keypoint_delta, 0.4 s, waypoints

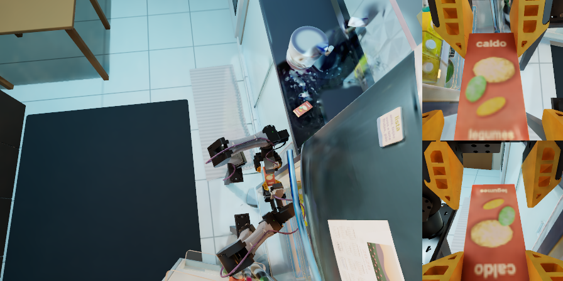R 297 1186 169, -12 26 96, 99 -9 14, 41. L 286 1173 236, 16 75 -64, -99 9 -14, 74. Camera 1248, 0 95 31, 100 0 0

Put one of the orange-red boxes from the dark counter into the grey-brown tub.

R500500500510499501490501498 L500500500527498504473502496
